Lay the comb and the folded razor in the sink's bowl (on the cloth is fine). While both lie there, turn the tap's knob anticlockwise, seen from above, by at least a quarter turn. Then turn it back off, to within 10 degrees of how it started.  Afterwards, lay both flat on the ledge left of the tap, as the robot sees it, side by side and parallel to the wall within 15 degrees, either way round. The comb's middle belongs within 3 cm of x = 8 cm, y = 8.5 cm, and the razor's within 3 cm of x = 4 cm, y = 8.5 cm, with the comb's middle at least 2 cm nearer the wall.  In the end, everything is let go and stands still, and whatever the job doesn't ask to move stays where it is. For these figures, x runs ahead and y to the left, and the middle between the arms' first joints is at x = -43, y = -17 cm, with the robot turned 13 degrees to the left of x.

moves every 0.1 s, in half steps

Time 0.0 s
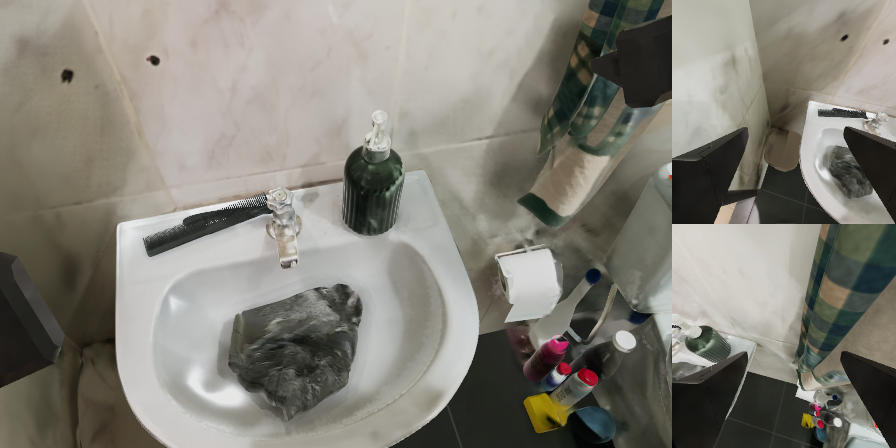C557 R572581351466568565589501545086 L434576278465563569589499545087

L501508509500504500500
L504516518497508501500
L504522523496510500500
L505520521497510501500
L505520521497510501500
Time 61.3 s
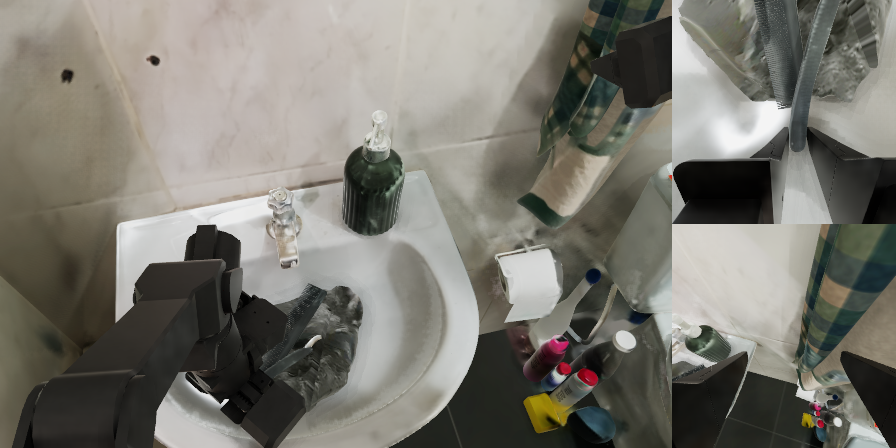C557 R572581351466569565589501545086 L470660288503599490578492438014

L500476500
L500470500
L501472498
L500484500
L499494502
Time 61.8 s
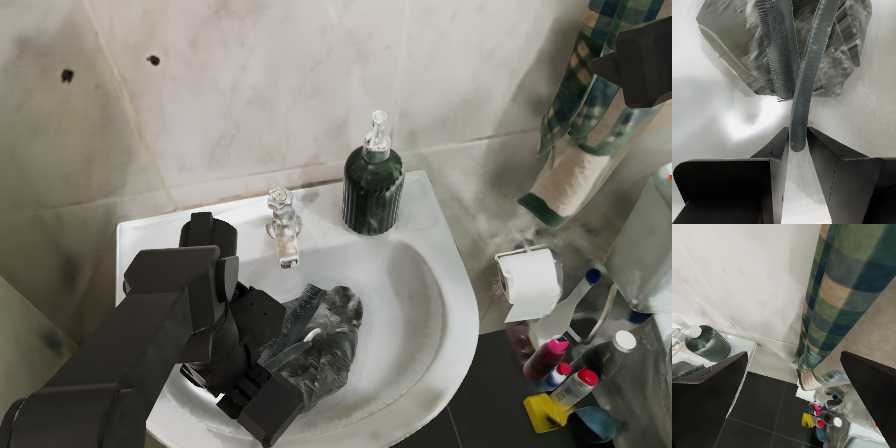C557 R572581351466569565589501545086 L470655288503599490578492438014

hold
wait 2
L492494505502504501500
L484488513504506501500
L480486518506508502500
L480486518506506502500
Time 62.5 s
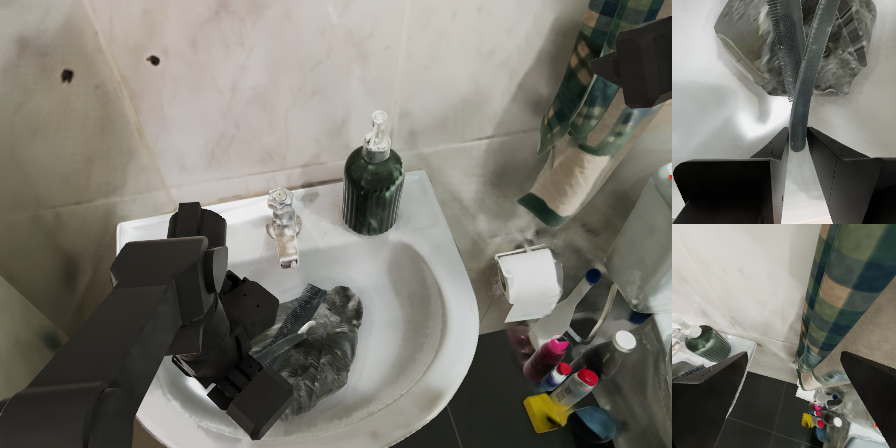C557 R572581351466569565589501545086 L467652291502600493576494435014

L480486518506506502500
L480484518506508502500
L481488516504508501500
L483486517506506502500
L483486517506506502500
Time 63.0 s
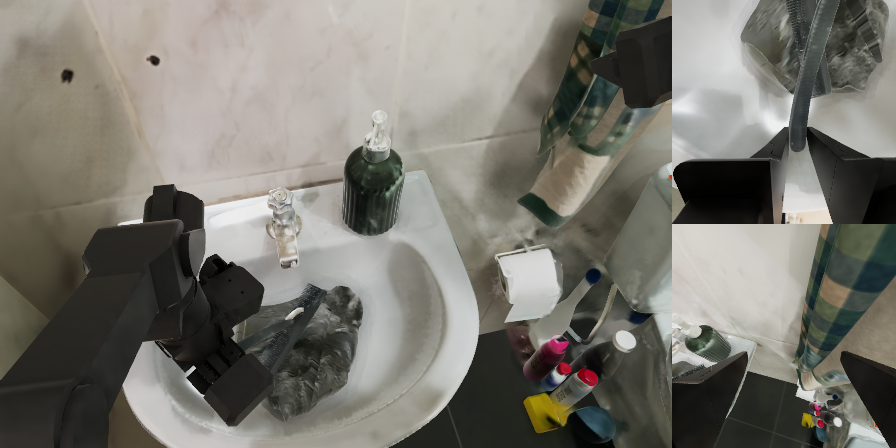C557 R572581351466569565589501545086 L463649295500600498572498430014

L480486518506506502500
L480484520506508502500
L482486519506508502500
L482488519504508501500
L483488517504506501500
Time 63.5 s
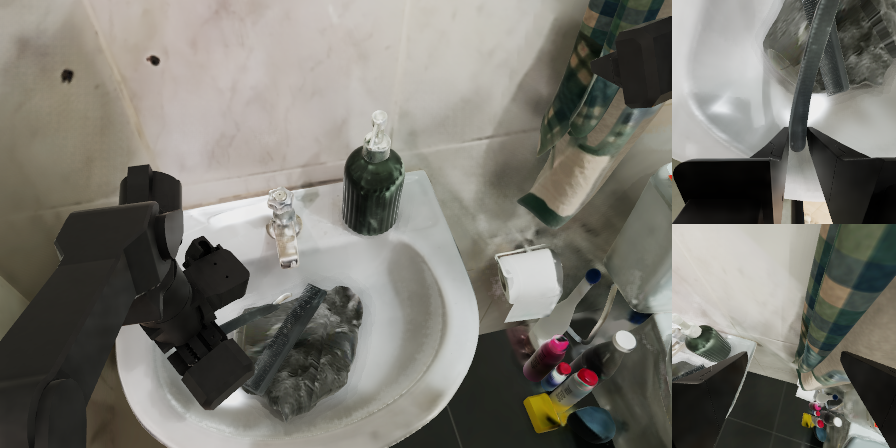C557 R572581351466569565589501545086 L458646300499600502567502426014

L482488519506506502500
L482488521506508502500
L483488523506508502500
L483488522506508502500
L485488522506506502500
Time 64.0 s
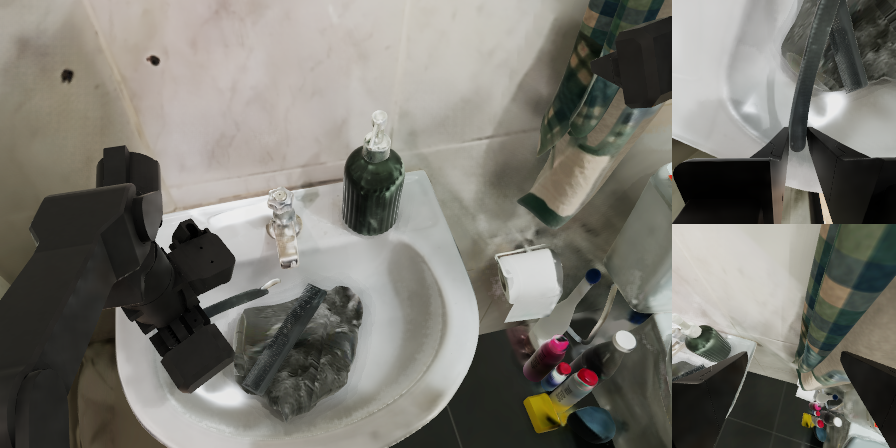C557 R572581351466569565589501545086 L454643305498600507563507422014

L483490522506508502500
L485488522506508502500
L485492522504508501500
L488492526506506500500
L488494526506508500500
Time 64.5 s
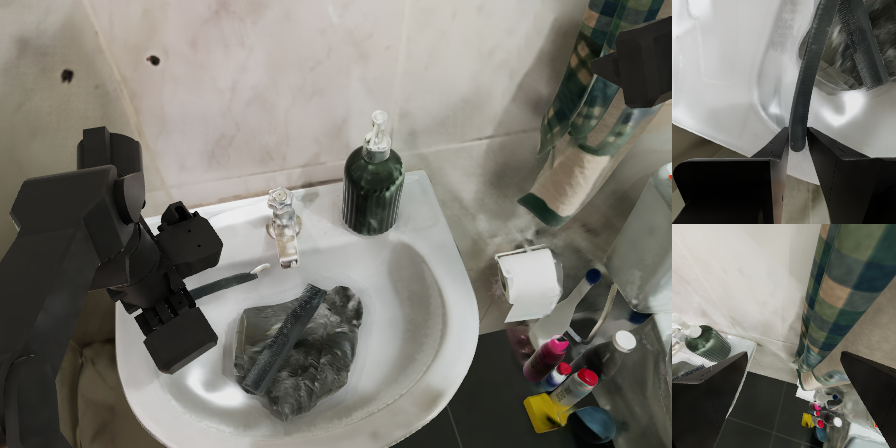C557 R572581351466569565589501545086 L450641311497599512558512419014

L488496527506508502500
L489494530506508502500
L489494528506506502500
L489494524506506502500
L491496524504506501500
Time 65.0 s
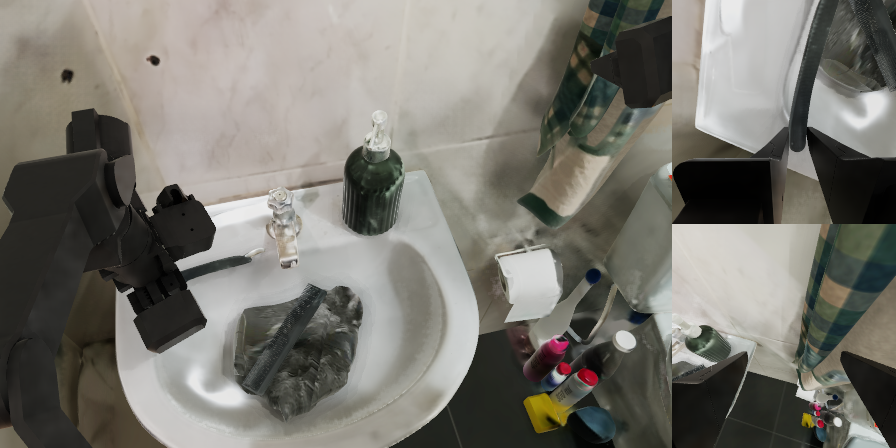C557 R572581351466569565589501545086 L447640317496598517553516417014

L492500522504506501500
L493502523504506501500
L495500519504506501500
L495500519504504500500
L494500517503504499500
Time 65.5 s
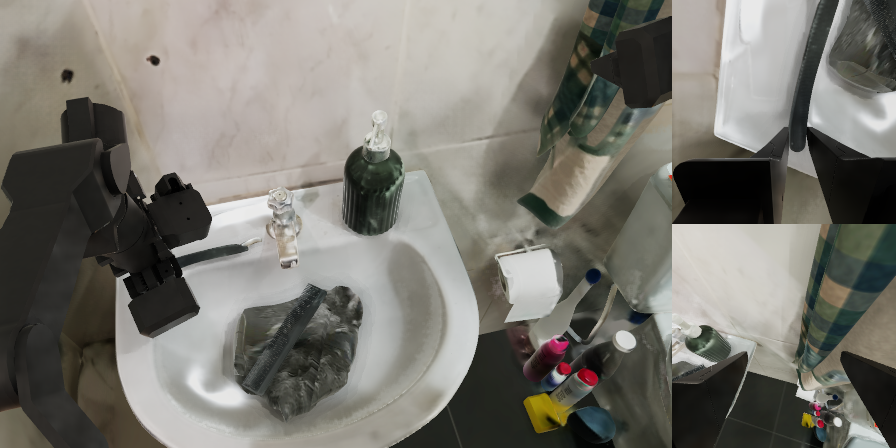C557 R572581351466569565589501545086 L445640323496598520549520415014

L496502516502504501500
L497502514
L498500512502504501500
L496500511
L497500507
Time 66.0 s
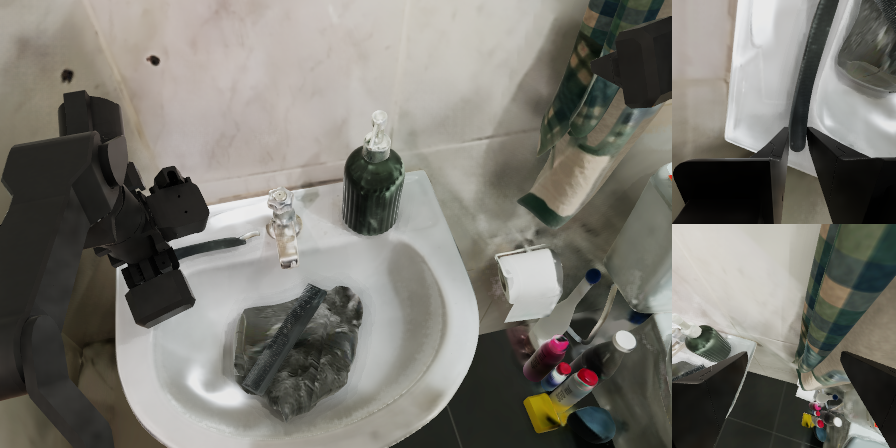C557 R572581351466569565589501545086 L444640326496598522546521414014

L498504506
L499508504
L500510504502500501500
L500508504
L500508504
